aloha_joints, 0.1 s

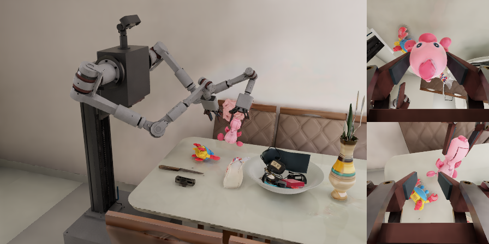R joints 152 -106 -125 -67 47 94 -27, 465 182 245, 9 56 -82, 99 -16 0, 43. L joints -133 -94 88 -75 -33 125 -107, 568 266 193, -20 -51 -84, 98 -9 -18, 64. Camera 944 -1678 926, -32 88 -34, 94 34 0
[-2.328, -1.648, 1.530, -1.302, -0.570, 2.190, -1.871, 0.81, 2.652, -1.854, -2.180, -1.170, 0.814, 1.637, -0.471, 0.55]

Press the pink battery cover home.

[-2.367, -1.637, 1.585, -1.283, -0.526, 2.188, -1.903, 0.28, 2.650, -1.856, -2.184, -1.170, 0.812, 1.635, -0.472, 0.56]
